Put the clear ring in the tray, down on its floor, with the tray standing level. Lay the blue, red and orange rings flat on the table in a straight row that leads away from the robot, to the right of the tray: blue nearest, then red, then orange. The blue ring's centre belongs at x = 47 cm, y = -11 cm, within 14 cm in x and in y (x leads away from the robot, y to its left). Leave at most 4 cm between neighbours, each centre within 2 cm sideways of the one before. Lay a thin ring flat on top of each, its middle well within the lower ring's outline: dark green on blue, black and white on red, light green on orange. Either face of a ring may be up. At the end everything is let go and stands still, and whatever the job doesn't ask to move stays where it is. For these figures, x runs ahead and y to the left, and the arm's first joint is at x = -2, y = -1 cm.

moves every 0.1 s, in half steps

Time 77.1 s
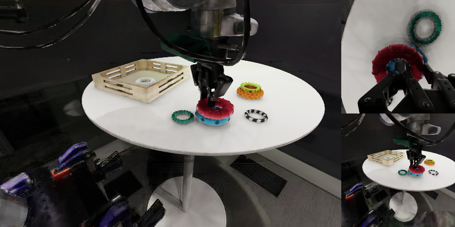C531 R524557356504600507456496590029e441422302

R496502495
R496502495
R496502495
R498482496
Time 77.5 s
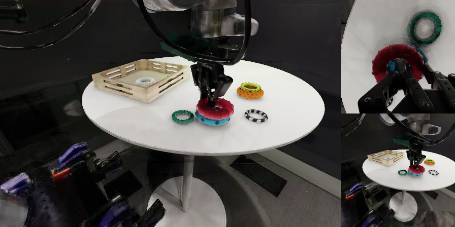C531 R524557356503600506456496590029e441422302

R498462499
R519434522499490502490
R542404548498482499490
R569410579498474499490
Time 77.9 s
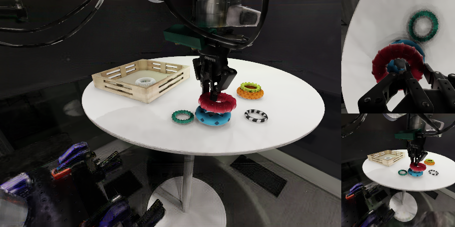C531 R526551358501600504453497588029e442423303

R586430598498468499490
R592492602497464501490
R596550605496464502490
R579586586496472502490
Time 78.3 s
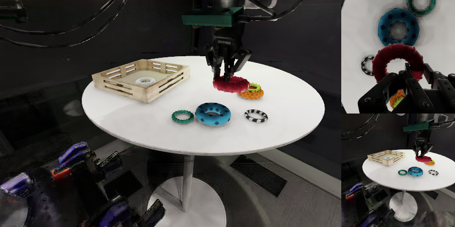C531 R536548370500600501440499580029e448427310

R562600569499480502490
R542580548502488501490
R531554536507492497490
R525522531508494496490
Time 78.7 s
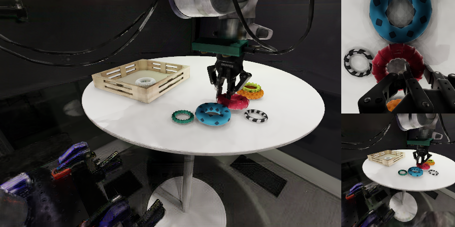C531 R541563374497600497435500576029e457436319

R518500527511496495490
R516490526511496495490
R515490525511496495490
R513490523511498495490
R513490523511498495490
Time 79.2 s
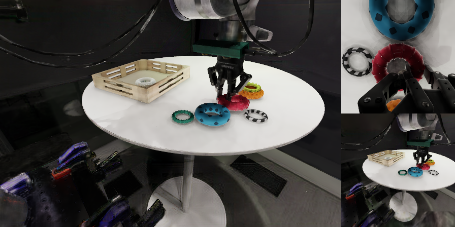C531 R541564375497600497435501576029e458437319

R513490523511498495490
R509490518509498497490
R506492512506498499490
R504494505
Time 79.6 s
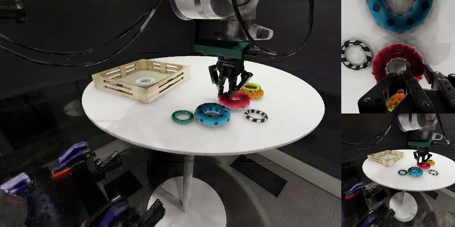C531 R543563377499600501434499575029e458437319

R502496501
hold
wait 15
R498504499
R500508500
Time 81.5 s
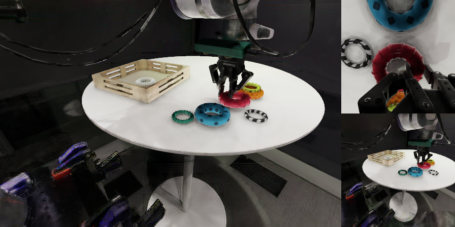C531 R543563378499600501434499575029e459437319

R500508500500500500517
R500508500500500500517
R502506501500500500517
R502502501500500500508
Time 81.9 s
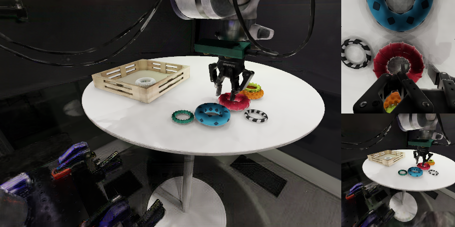C531 R543563378499600501434499575046e458437319

R500482500
R498464499
R470434484
R439406468
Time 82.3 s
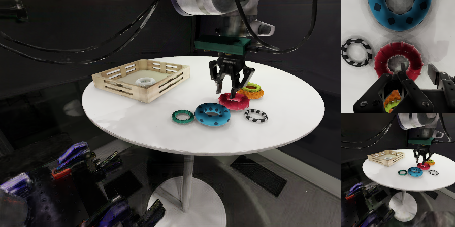C531 R542559377499600501434498575045e456435317

R392418445498500499484
R355442425498502499485
R329478409497502498488
R324506403496502495500
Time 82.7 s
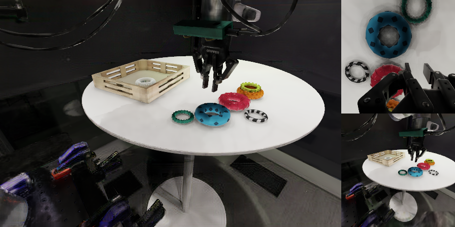C531 R525552370497600501433497575029e445426308

R341518410498502492500
R359518420500502493500
R402508442501502491500
R437498461501502491500
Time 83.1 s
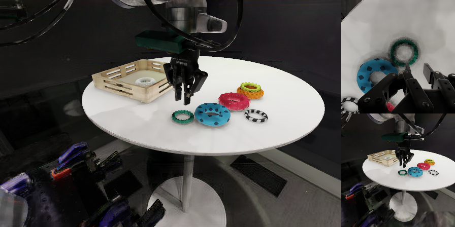C531 R505556359497600500433498575029e435420300

R469492481501502491500
R488490492503502492500
R498492499502502494500
R502492501502502494500
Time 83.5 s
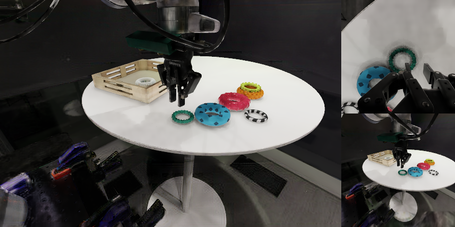C531 R503556357498600500433498575029e432419297

R502494501502502494500
R502494501502502494500
R500494500
R498494499
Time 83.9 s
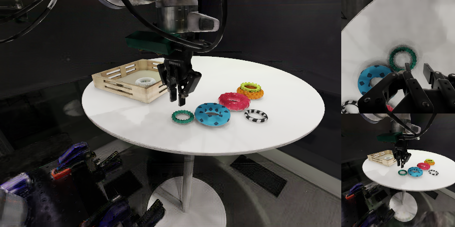C531 R503555357500600501434499575029e431419297

R498496499
hold
hold
hold
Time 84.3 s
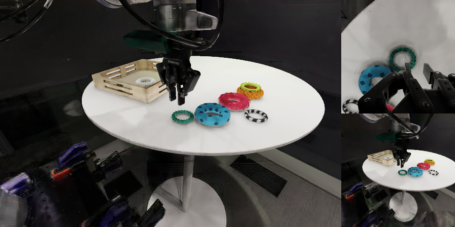C531 R503555357500600501434499575029e431418296

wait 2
R502512501
R502524504
R502540504
R502554504
R503558502
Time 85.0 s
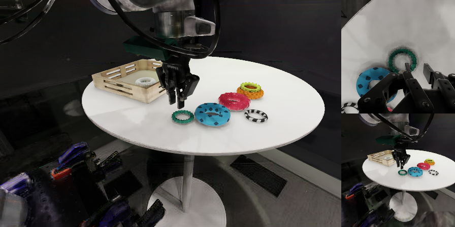C531 R502558357501600501434500575029e432419297

R505556503
R505544503
R507532505
R507520505
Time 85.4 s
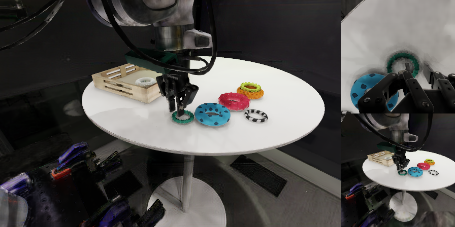C531 R502564357501600501434500575029e435420301

R507512505
R507508505
R507508505
R507506505499500502471
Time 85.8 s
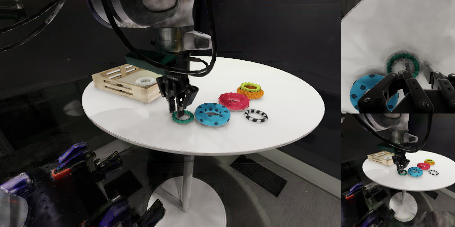C531 R502565357501600501434500575028e436420301

R507506505499500502471
R505504503499500502475
R503502502499500502485
R500502500499500502488
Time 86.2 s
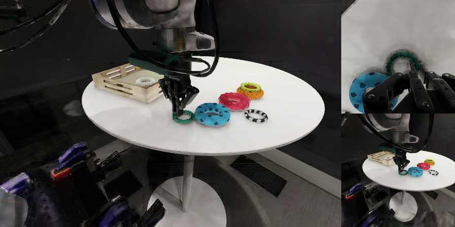C531 R503565358501600501434500575013e437421302

R497502498499500502488
R497502498499500502488
R495502497
R495502497
R495502497
R495502497
R495502497
R497502498
R497502498
R497502498
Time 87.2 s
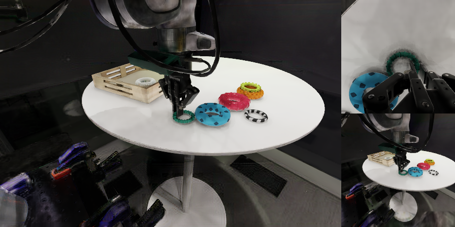C531 R503565358501600501434500575013e437421302

R497502498
hold
R497482498
R497462498
R508422498
R520384502
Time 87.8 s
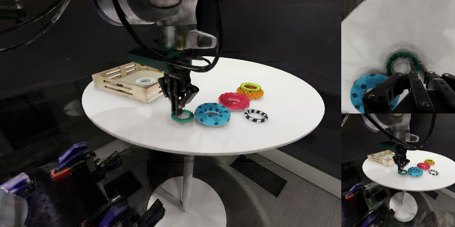C531 R503562357498600498434500575013e436420301

R557370502
R584372502506500495490
R600420496505498496490
R608468494
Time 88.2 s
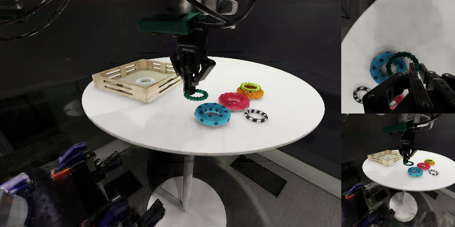C531 R511548358499600500435499576013e432419296

R588516495
R570548500
R547556506
R535550512
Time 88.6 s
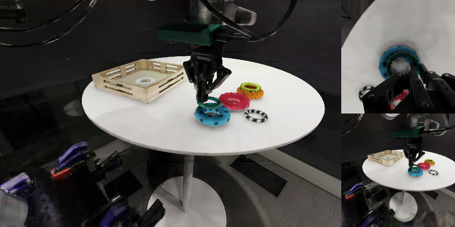C531 R520553355497600499435499576013e439421301

R530530513505498493490
R526510511505498493490
R524494511506498492490
R522490510506498492490
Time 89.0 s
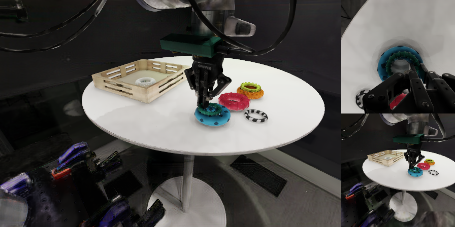C531 R521558356497600498435499576013e442423304

R520490509506498492490
R520490509505498493490
R519490508505498493490
R515492506505498493490
R512494504
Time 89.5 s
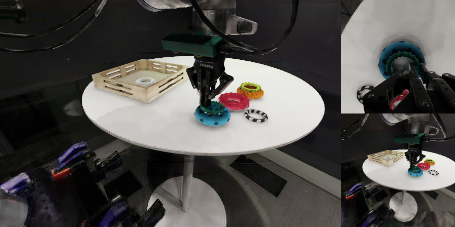C531 R523557357499600500434500575013e442423304

R506496502
hold
hold
hold
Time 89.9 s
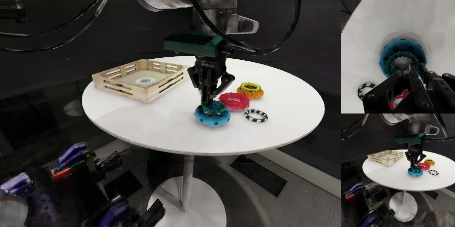C531 R523557357500600501434500575013e442423304

hold
hold
R498498496
R498498496
R498498496
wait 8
